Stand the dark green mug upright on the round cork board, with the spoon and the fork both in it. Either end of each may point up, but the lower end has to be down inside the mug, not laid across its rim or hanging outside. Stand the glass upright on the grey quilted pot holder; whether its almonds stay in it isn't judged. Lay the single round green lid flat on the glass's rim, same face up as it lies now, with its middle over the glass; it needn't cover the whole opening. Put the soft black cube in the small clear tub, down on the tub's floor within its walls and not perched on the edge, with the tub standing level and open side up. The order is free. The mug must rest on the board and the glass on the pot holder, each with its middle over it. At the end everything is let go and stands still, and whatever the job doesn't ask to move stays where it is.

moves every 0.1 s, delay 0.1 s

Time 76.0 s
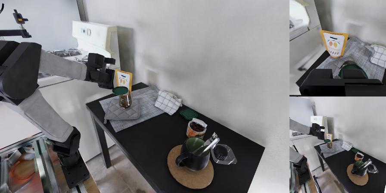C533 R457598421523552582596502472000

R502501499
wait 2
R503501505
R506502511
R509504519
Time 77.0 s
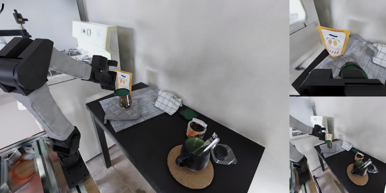C533 R458603426522555580596501472000

R510501521504501499500
R508501515503501500500
R507501512503501500500
R505500510
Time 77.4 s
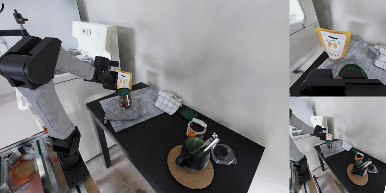C533 R459605430523554581596501472000

R505501508
R504503506
R504504505
R504505504499501501514
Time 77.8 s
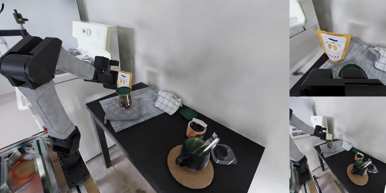C533 R460604431523552582596501472000

R504505504499501501513
R504503503499501501511
R503498503
R503495503
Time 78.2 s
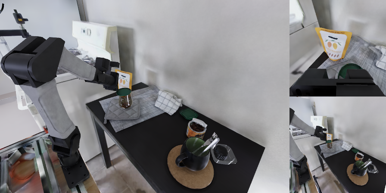C533 R460606431523553581596501472012

R503495503
R502496502
R501487502503500499500
R499478501506500499500
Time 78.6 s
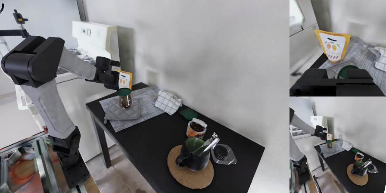C533 R461605432524552582596501472012

R499466500506500499500
R499452499506500499500
R496444491502500500540
R493445480496500501540
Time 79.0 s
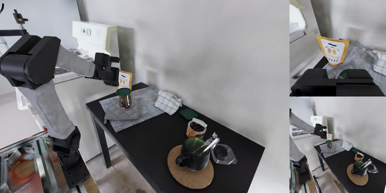C533 R461596433524548584596501472019

R490460468493500502540
R487476460491500503526
R488494462490500503513
R490501469490500503500
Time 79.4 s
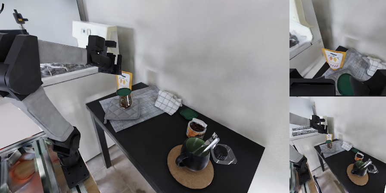C533 R460579429525545586596501472073

R493503479492500502500
R494502484495500502500
R495500488497500501500
R496498490
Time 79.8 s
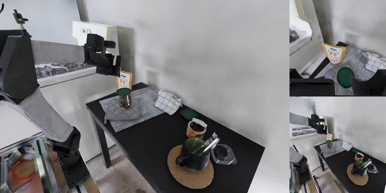C533 R459580425524551583596501472073

R496497491
R496497491
R496497492
R497499495
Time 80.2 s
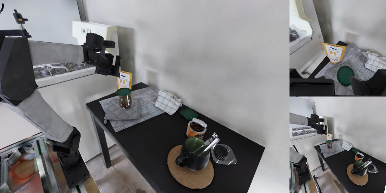C533 R458579423524551582596501472073

R498502498
R499504499
R500503500
R501502500
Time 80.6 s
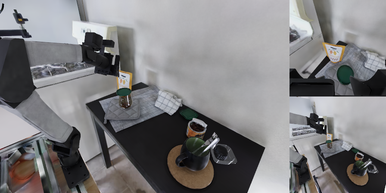C533 R458578422524552582596501471073

R501502500
R500502501
R500502501
R500502501
R501502500
R500502500
R500502501
R500502501
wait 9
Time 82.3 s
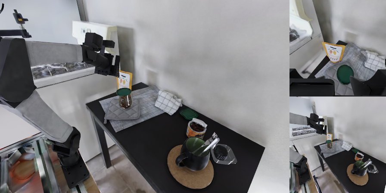C533 R458579422524552582596501471073

hold
hold
hold
hold
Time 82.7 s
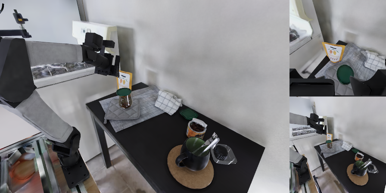C533 R458579422524552582596501471073

done
